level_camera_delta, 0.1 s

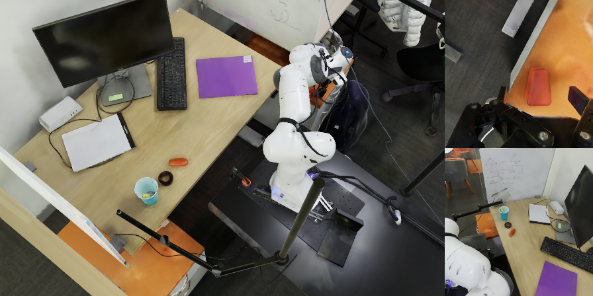R 505 1886 1334, -22 97 7, 14 -4 99, 88. Camera 1733, 0 89 46, 100 0 0

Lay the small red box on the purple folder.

R507539511505499496500
